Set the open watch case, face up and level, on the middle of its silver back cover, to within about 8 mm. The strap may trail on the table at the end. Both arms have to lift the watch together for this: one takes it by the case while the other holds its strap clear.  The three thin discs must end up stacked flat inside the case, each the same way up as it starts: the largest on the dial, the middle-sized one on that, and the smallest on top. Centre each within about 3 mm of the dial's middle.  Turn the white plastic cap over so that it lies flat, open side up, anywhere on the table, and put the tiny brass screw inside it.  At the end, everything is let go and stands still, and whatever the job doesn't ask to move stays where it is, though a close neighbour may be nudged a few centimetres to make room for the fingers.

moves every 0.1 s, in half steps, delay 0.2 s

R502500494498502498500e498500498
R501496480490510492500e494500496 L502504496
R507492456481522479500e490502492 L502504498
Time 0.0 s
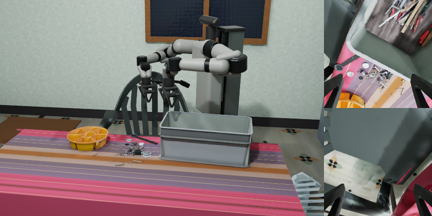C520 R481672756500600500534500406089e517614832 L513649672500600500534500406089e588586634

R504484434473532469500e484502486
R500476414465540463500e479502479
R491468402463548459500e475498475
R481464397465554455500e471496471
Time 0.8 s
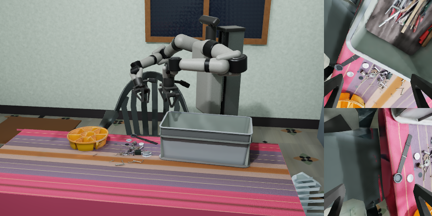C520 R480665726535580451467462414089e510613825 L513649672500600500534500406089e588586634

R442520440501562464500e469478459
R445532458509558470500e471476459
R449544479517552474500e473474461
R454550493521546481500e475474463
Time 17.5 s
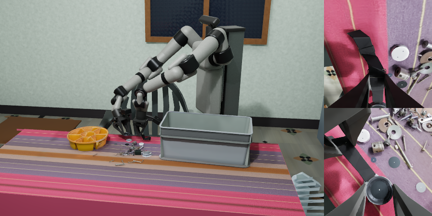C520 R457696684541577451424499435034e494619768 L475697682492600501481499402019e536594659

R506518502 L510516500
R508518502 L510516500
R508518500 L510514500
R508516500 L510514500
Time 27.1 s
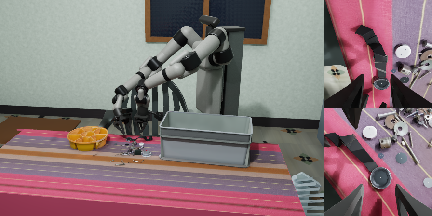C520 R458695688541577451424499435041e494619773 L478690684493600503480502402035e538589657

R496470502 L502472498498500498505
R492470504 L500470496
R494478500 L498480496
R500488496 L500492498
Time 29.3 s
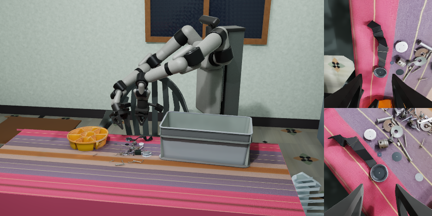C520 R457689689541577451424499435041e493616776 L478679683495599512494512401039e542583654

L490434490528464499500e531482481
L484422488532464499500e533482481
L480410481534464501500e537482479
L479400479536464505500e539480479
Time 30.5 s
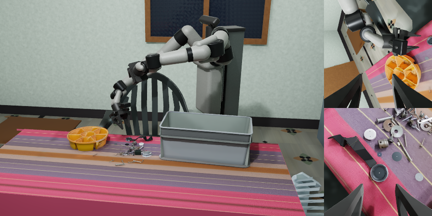C520 R456689689541577451424499435041e493616776 L467615675460563567543577453039e565571644

L507374448527482519500e538484495
L511382452525486519500e534486497
L515396458522488517500e528488499
L515414462518490512500e526488499
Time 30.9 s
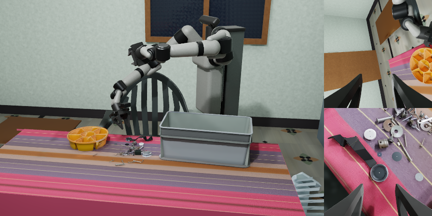C520 R456689689541577451424499435041e493616776 L467586666444540573536591477039e572567643

L515430466514492510500e522490501
L513448476510494510500e516494500
L506472482506494506500e510496500
L502488490e504498500
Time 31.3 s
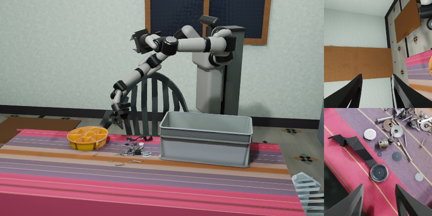C520 R456689689541577451424499435041e493616776 L470569660437525574528596490039e577565642

L498498494
L498498496
L498500496
L498500494
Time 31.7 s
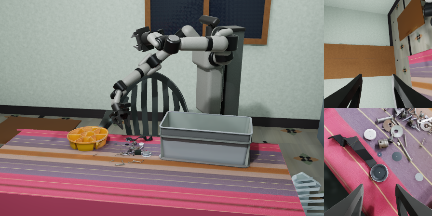C520 R456689689541577451424499435041e493616776 L471567658436524573526596492039e578565643

L498500494
hold
hold
hold
hold
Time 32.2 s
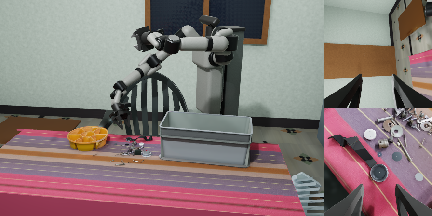C520 R456689689541577451424499435041e493615776 L471566658436523573526596492039e578565643

R508502494508502506500
R516504486518502512500
R512496484510500510500
R506490482510500512500
R512500482516502514500
R521500477518500516500
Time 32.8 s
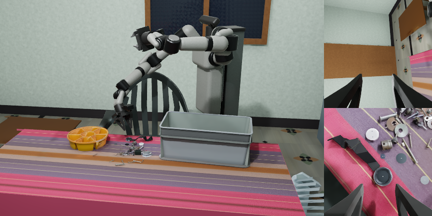C520 R459690688537583457423501436041e493613776 L471566658435523573525596492039e578565643

R519496473518500518500
R519496473518500518500
R521496473516500518500
R521496473516502516500
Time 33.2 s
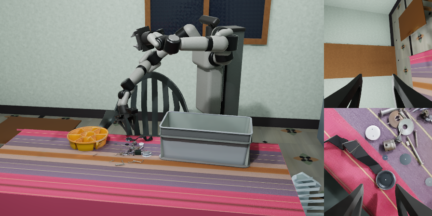C520 R463692686527591469422502438041e492610773 L471566658435523573525596492039e578565643

R519498473518502516500
R519498473518500518500
R523496471518498518495
R521498475518500516495
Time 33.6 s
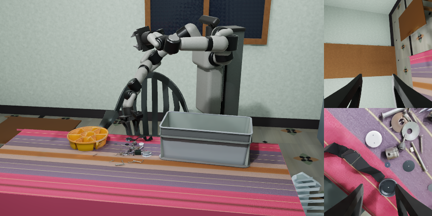C520 R467693682517597481420502440041e493608766 L471566658435523573525596492039e578565643

R517498476516502516500
R512496482510500510500
R512498484510500508500
R508502488512502510500
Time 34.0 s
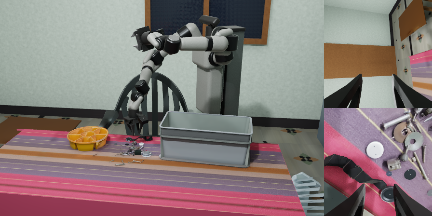C520 R471694678507599492419501441036e495606757 L471566658435523573525596492039e578565643

R516502484512500510500
R519500480510498508500
R514500486510498506500
R510502490506500504500
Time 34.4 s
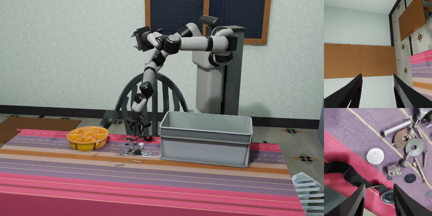C520 R473695676500600500419500442036e497606751 L471566658435523573525596492039e578565643

R508504492
R508508494
R508510496502500502500
R510510496
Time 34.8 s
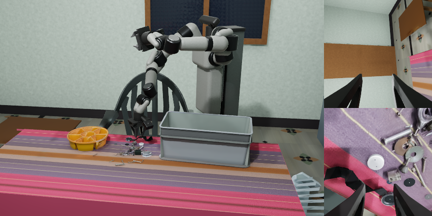C520 R475695674498600503419500442036e499606747 L471566658435523573525596492039e578565643

R510508492
R508508492502498502500
R506510494
R508506494
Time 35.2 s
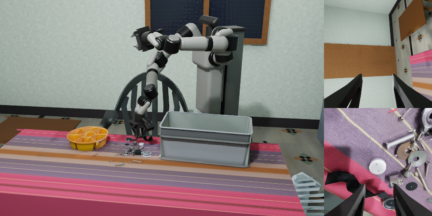C520 R476697673498600504419500442036e500607746 L471566658435523573525596492039e578565643

R508506496
R506508496
R506510496
R506510494
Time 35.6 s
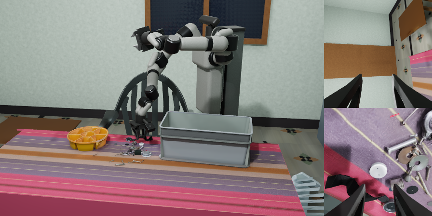C520 R477698673497600505419501442036e501608744 L471566658435523573525596492039e578565643

R508508492
R506506492
R504504494
hold
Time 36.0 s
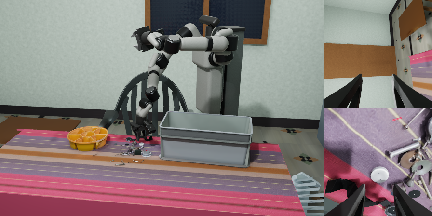C520 R478699672498600505419501442036e502609744 L471566658435523573525596492039e578565643

hold
hold
hold
hold
hold
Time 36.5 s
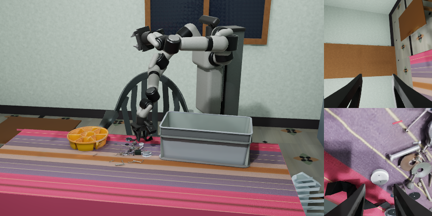C520 R478700672497600505419500441036e502609743 L471566658435523573525596492039e578565643

hold
R500504500
R500508500
R502510500
R502510498
R502510496
R502510496
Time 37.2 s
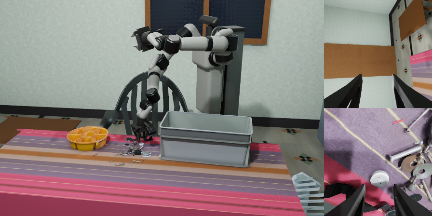C520 R478701672497600505419500442036e502610743 L471566658435523573525596492039e578565643

R504510496
R502506496
R502506496
R502506496
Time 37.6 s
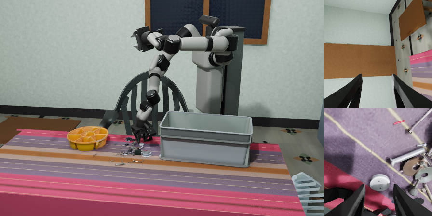C520 R478703672496600505418500442036e503611742 L471566658435523573525596492039e578565643

R502510496
R502510496
R502504496
R504500494
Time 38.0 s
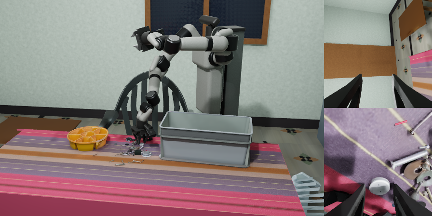C520 R478705672496600506418500442036e504612742 L471566658435523573525596492039e578565643

R502498494
R502498496
hold
hold
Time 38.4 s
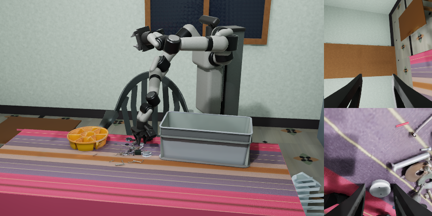C520 R478705672496600505419500442036e504612741 L471566658435523573525596492039e578565643

hold
hold
hold
R500500498500502500481
R500500498500500500480
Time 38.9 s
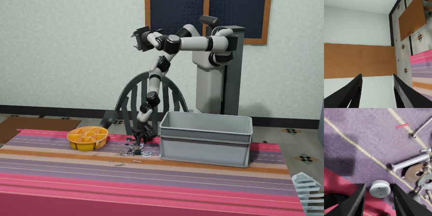C520 R478705672496600505419500442036e504612741 L471566658435523573525596492039e578565643

R500500500500500500491
R500500500500500500492
R500500500500500500492
R498500500500500500492
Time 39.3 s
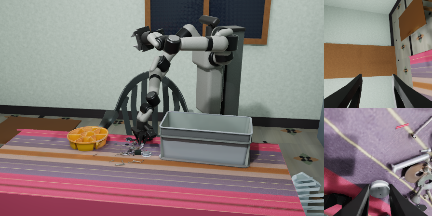C520 R478705672496600505419500442025e504612741 L471566658435523573525596492039e578565643

R500488500
R500476500
R500476500
R494478508
R498478512
R498484508
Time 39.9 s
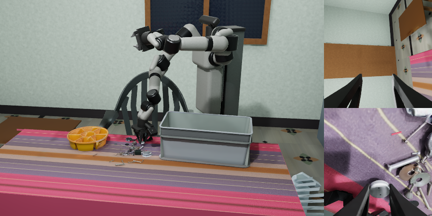C520 R479702670496600503420499440025e503611742 L471566658435523573525596492039e578565643

R498494506
R500500508
R502500506
R500500508
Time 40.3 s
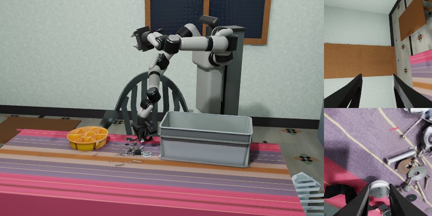C520 R478699670496600503420498440025e502609742 L471566658435523573525596492039e578565643

R502500506
R498500506
R498498504
hold
hold
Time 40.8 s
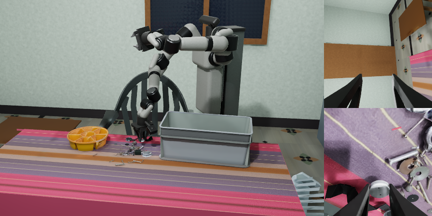C520 R479699670497600504419500441025e502609743 L471566658435523573525596492039e578565643

hold
hold
R504498496498502498490e500500498
R514490486494506488490e498500502
R525474473489512478490e494498504
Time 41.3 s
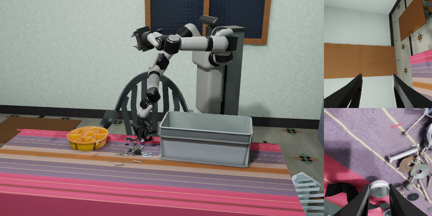C520 R479699671497600504419500441025e502609743 L471566658435523573525596492039e578565643

R537454455479516463490e490498510
R546436441473516453490e488496514
R538410433465518447490e486496516
R532380425457518445490e481496521
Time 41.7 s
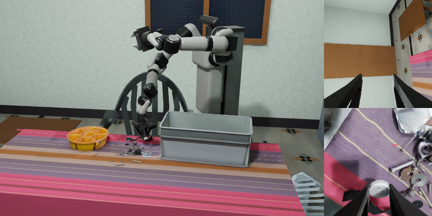C520 R484692665517598494415511449025e501608744 L471566658435523573525596492039e578565643

R516350424452518443490e481496523
R496320432445516444490e481496525
R475298447441512446490e481498527
R459282469437510452490e481498529
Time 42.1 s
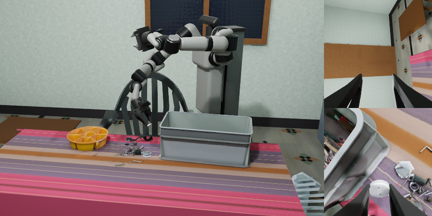C520 R490663649551577461417531453025e497607748 L471566658435523573525596492039e578565643

R444276494435508458490e481498531
R435278524435506466490e483498532
R429290548439506472490e485500532
R434310564443504478490e487500528
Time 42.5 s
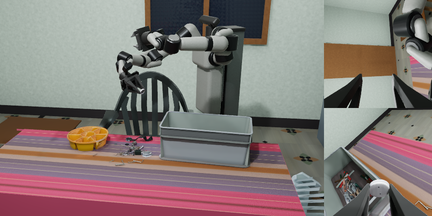C520 R481616644567531432426535443025e493605754 L471566658435523573525596492039e578565643

R442338572448504487490e491500526
R454372571458502493490e493502522
R466410559468502495490e496502516
R481448535480502497490e498504510
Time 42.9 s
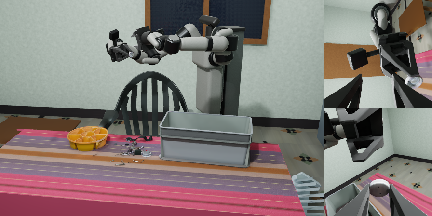C520 R468577657567493426428520433025e491604759 L471566658435523573525596492039e578565643

R490482516492502498490e500504504
R494498506
R496502502
R494500502
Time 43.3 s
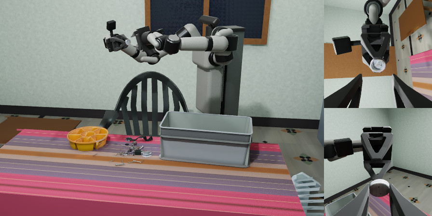C520 R465567663566484427428514432025e490604761 L471566658435523573525596492039e578565643

R494500502
R494500502
R494502502
hold
hold
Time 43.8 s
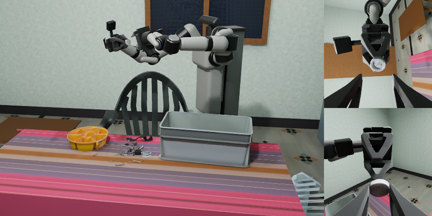C520 R465567663566483427428514432025e490605761 L471566658435523573525596492039e578565643

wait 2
L494502506
L488506512
L486506514
L488510512
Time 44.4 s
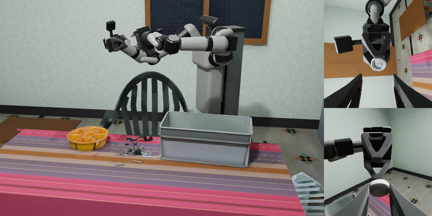C520 R465567663566483427428514432025e490605761 L471566658435522572525597493039e578565643

L488510518
L488510518
L490510516
L492510514
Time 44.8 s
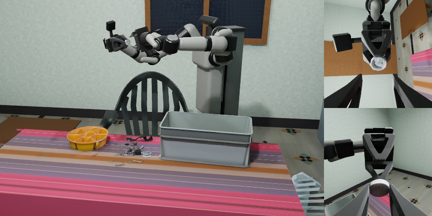C520 R465567663566483427428514432025e490605761 L469566659434522572525597494039e578565643

L492510512
L492510512
L492508512
L492508512
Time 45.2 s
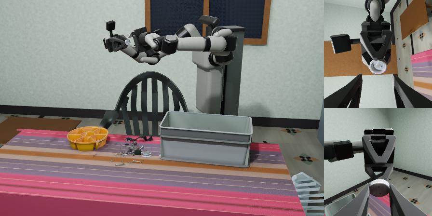C520 R465567664566483427428514432025e490605761 L467567660434522572525597493039e577565643

L492508514
L492508514
L492510514
L492508512
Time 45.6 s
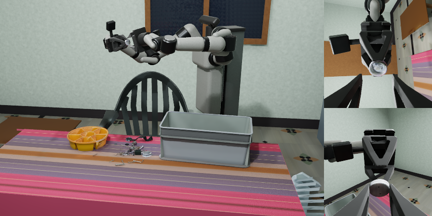C520 R465567664566483427428514432025e490605761 L466567661434522572525597494039e576565643

L494508514
L494508512
L492508512
L494506512
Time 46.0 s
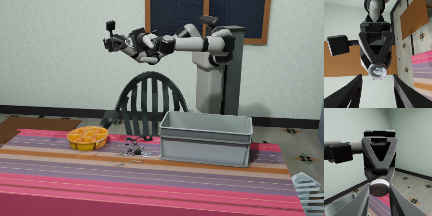C520 R465567664566483427428514432025e490605761 L465568662434522572525597494039e575565643

L496506508
L498504506
L498506506
L498506506
